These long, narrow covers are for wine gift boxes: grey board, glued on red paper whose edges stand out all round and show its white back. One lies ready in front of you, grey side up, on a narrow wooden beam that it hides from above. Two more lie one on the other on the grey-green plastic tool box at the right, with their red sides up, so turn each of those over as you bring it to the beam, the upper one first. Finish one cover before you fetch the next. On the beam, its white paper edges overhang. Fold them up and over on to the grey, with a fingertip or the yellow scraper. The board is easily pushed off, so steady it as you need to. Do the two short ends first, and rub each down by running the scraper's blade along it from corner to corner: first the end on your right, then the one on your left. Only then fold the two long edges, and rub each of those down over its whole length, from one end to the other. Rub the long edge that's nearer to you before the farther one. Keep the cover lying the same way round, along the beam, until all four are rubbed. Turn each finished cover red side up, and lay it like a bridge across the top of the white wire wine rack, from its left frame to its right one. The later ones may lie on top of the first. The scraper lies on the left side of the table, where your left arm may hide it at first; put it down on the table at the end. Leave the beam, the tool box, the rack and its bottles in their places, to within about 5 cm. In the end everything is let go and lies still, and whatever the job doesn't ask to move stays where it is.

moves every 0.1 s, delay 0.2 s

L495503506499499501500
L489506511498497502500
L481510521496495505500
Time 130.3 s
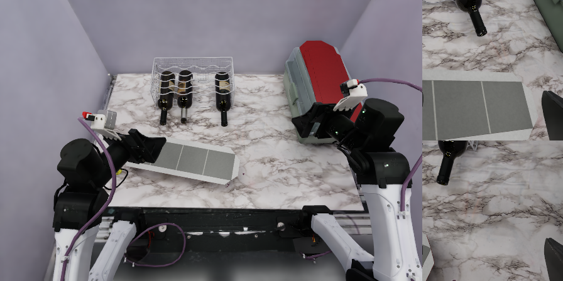C560 R570629346472535589595522522088 L457630330546517587582455465087

L476514528494495507500
L477514529495497508500
L476511529496497509493
L477506527498498509493
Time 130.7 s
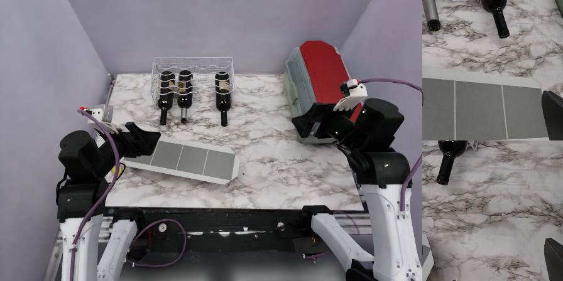C560 R570629346472535589595522522088 L449636338536527589587455478087

L475502529500497510494
L481494522503498509500
L480492524504498509500
L476492527504496510500
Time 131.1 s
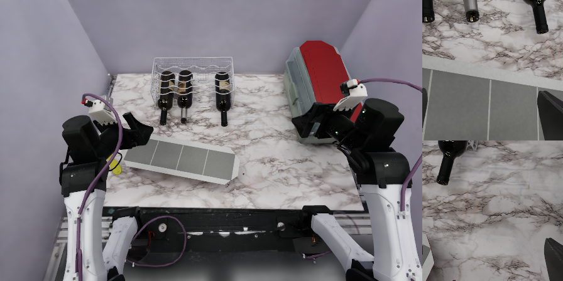C560 R570629346472535589595522522088 L441644347530538587590458488081

L469493533503494512500
L474490528504495510500
L472493529503494511493
L470495530502493511493
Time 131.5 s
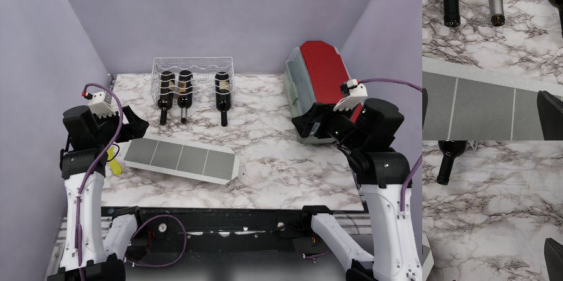C560 R570629346472535589595522522088 L435647354524544586593463493081

L466492533503492512495
L471489529504494511500
L470492529503494511500
L469493530503493511500
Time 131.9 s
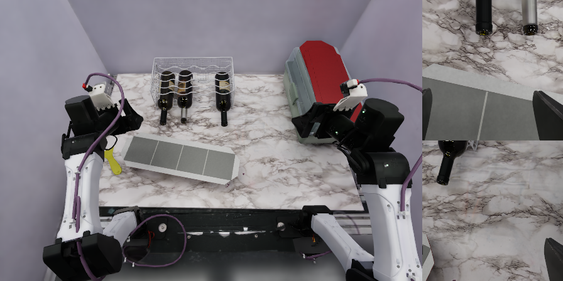C560 R570629346472535589595522522088 L428652362515551585595469501074

L464493536502492512500
L470492530503493511500
L469493530502493511493
L467492531502493512493
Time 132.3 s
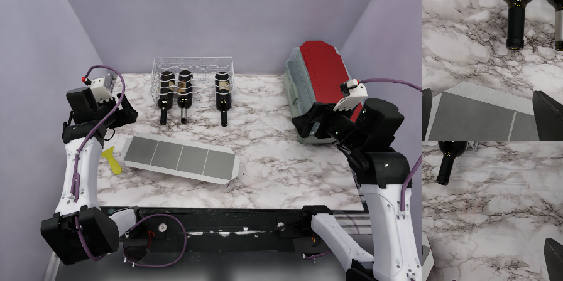C560 R570629346472535589595522522088 L421657370507556582597476509074

L463492537502492512495
L469492530502493511500
L468495529501493511500
L467494530501493511500
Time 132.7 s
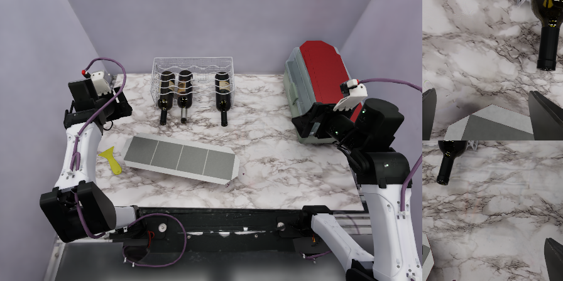C560 R570629346472535589595522522088 L413660378497561580597483516068

L462494537501492512500
L469494529501493510500
L471501526501494509494
L472504526502494509494
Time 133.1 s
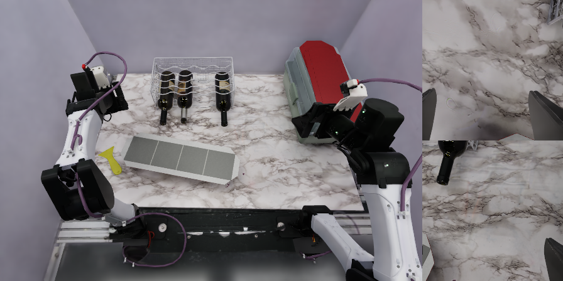C560 R570629346472535589595522522088 L406664387489564576597491522068

L470505530503494509500
L473511529503495508500
L478510524504497507500
L483505520506498506500
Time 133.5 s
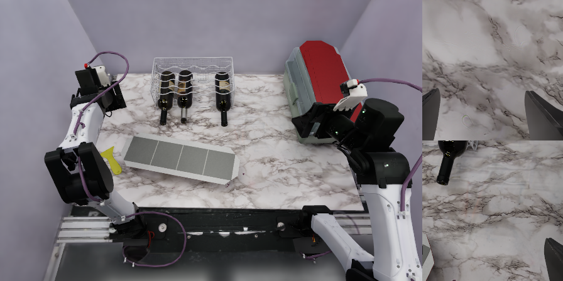C560 R570629346472535589595522522088 L401672392483567572596496527062

L485501518507499505500
L487502515506499505500
L488504511504499504500
L490506508503499503500
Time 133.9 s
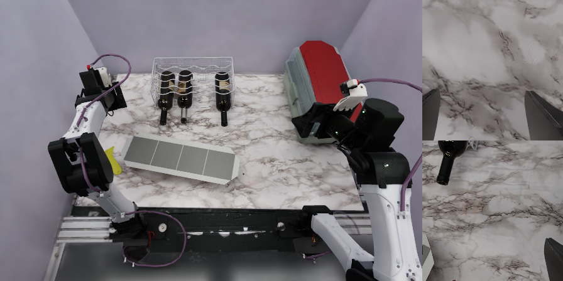C560 R570629346472535589595522522088 L398675397480564574596498527062

L491506506502499503500
L491506505502500503500
L491507505502500503500
L492507505502500503500
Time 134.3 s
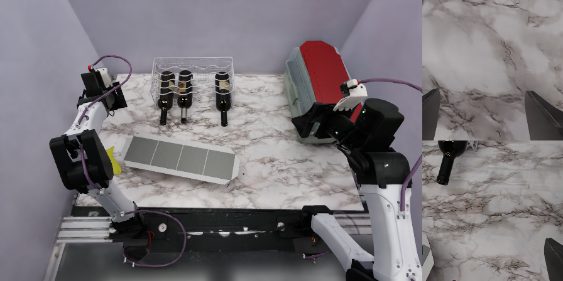C560 R570629346472535589595522522088 L397678399480564574596498528062

L492506504502499502500
L493502504502499502500
L493500503502499502500
L493498502502499502500
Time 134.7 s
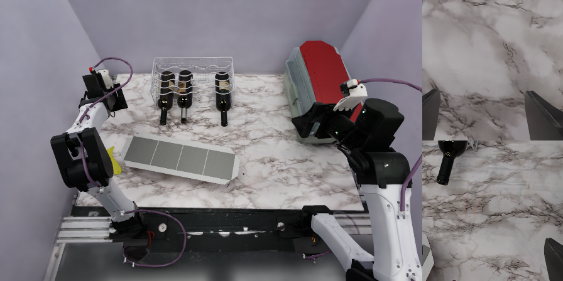C560 R570629346472535589595522522088 L397681399480564574596499528062

L493498502502499502500
L493498502
L493499502
L494499501
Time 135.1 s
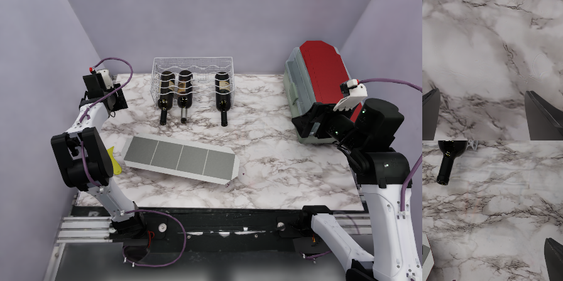C560 R570629346472535589595522522088 L397680400479563575596499528062

L496500500
hold
hold
hold
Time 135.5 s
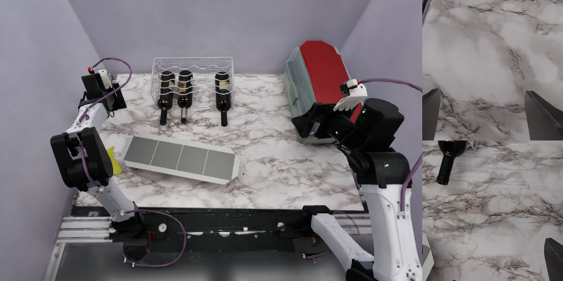C560 R570629346472535589595522522088 L395680400478562575596500529062

hold
L500501495498499499500
L499502491496498498500
L498505479492494495500
L497508467487490493500
L496508456483486490500
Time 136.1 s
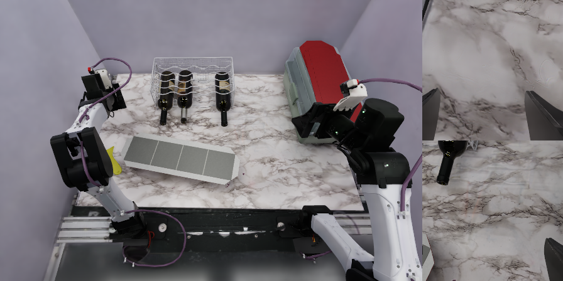C560 R570629346472535589595522522088 L395681399477563574596500529062

L497505449482484489500
L497500446482482488500
L497493446483482489500
L498489447484481489500
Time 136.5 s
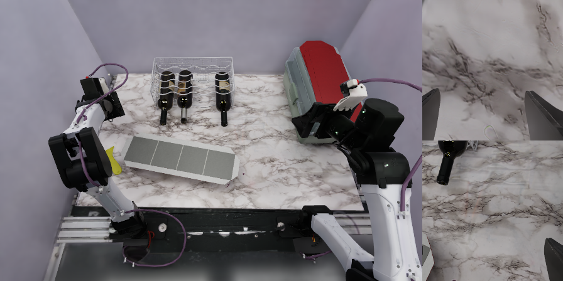C560 R570629346472535589595522522088 L392689386475578557592500540062

L498487448484481489500
L499489448487484491500
L500491448489486492500
L501491456492489494500
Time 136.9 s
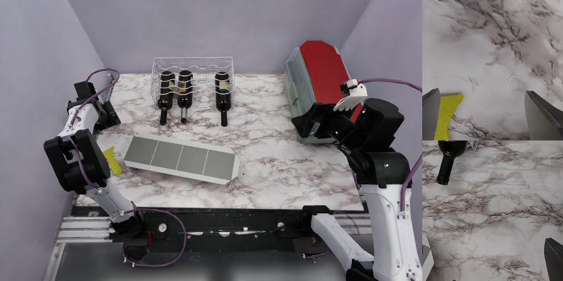C560 R570629346472535589595522522088 L390691372476589538584500554062

L504495458495492495500
L505499463496495497500
L505501466497496497500
L504498473499497498500
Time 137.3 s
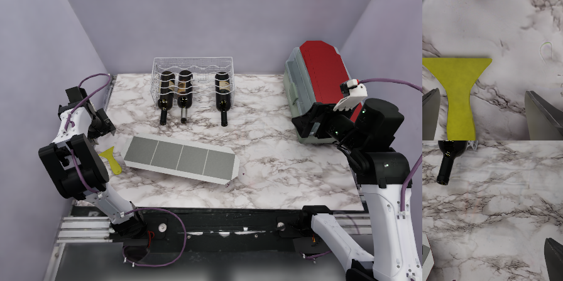C560 R570629346472535589595522522088 L389692361476592530580501560062

L502495480
L503493486
L503492489
L503492491
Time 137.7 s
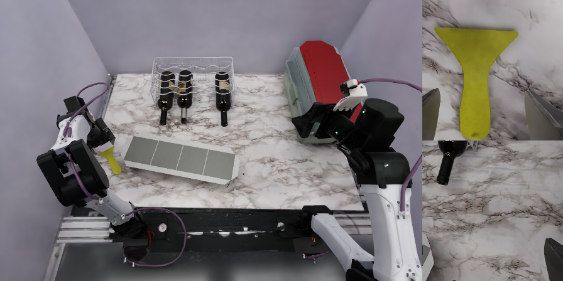C560 R570629346472535589595522522088 L389694354476593527578501563062

L503493490
L502493490
L502493490
L503492493
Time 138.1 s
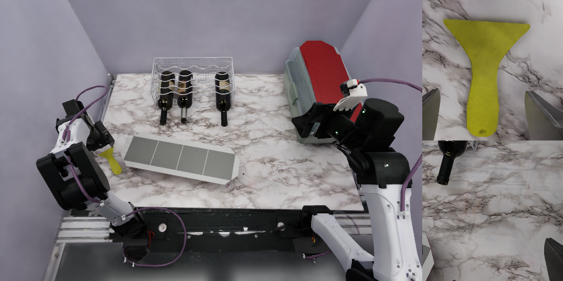C560 R570629346472535589595522522088 L388695351476593527577502563062

L504492496
L505491498
L505491499
L505491498
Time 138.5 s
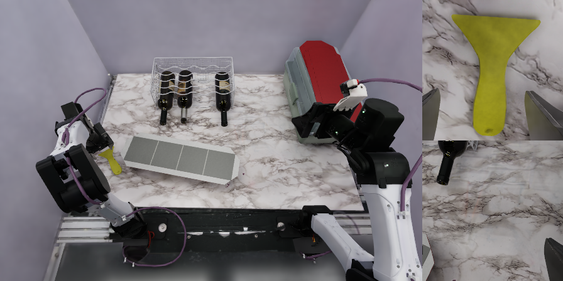C560 R570629346472535589595522522088 L387695350475593527577502563062

L505491498
L505492498
L505495497
L504500496
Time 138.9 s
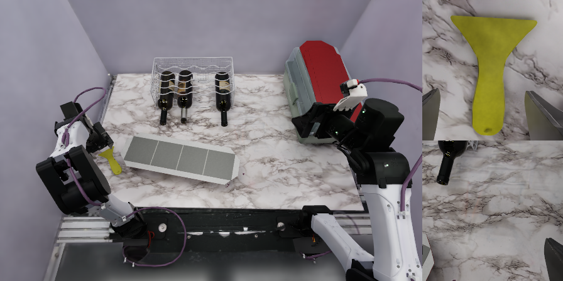C560 R570629346472535589595522522088 L388693350475592530578501563062

L503503496
L502503497
L501502498
hold
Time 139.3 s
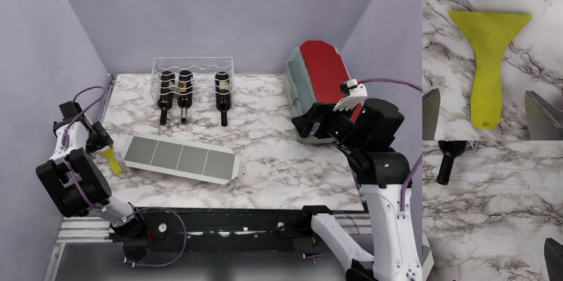C560 R570629346472535589595522522088 L389693350476593530578500563062

hold
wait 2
L501509499497501498492
L504517498494502496492
L506527496491504493483
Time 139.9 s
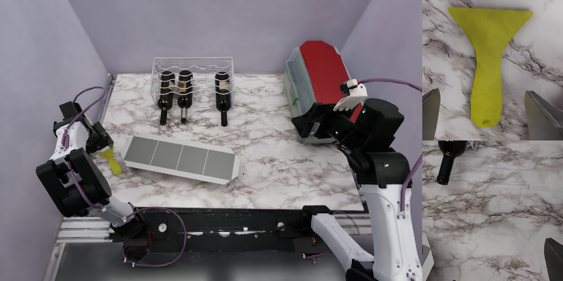C560 R570629346472535589595522522088 L389693349477593529578500563060

L507533495489504492488
L508531495490505492492
L506523497492504494500
L505518498495503496500
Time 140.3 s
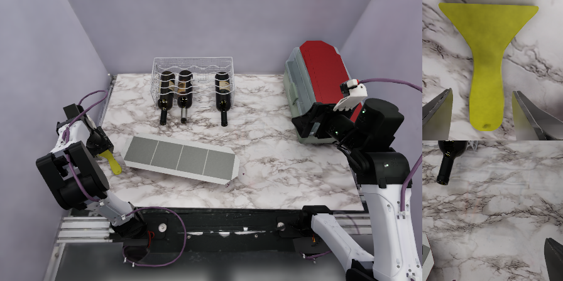C560 R570629346472535589595522522088 L390701348483596521580501561043

L504516499497502497500
L503515500498501498500
L502515501
L501514502
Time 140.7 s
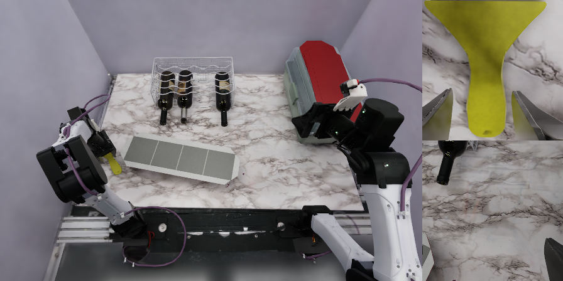C560 R570629346472535589595522522088 L392705346487598517581501559043

L501513503
L500513504
L500512504
L500510504
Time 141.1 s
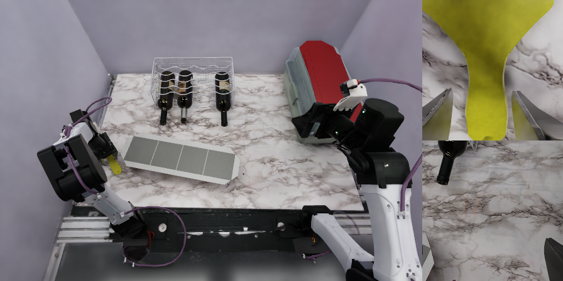C560 R570629346472535589595522522088 L392707346487598516581501559043

L500507504
L500506504
L500505504
L500505504
